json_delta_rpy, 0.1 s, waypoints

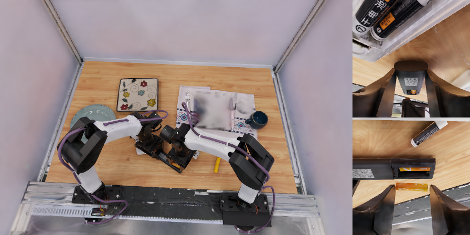R 139 -22 46, -1 -1 -100, -52 -85 1, 44. L 195 66 14, -11 -16 -98, 85 -53 -1, 39. Camera -106 -17 937, 47 1 -88, 4 -100 1

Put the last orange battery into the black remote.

{"right": {"position": {"x": -0.7, "y": -1.5, "z": -10.5}, "rotation": {"roll": -0.1, "pitch": -0.2, "yaw": -0.2}, "grip": 0.34}, "left": {"position": {"x": -2.5, "y": 0.1, "z": 0.8}, "rotation": {"roll": -0.2, "pitch": 0.7, "yaw": 0.4}, "grip": 0.26}}
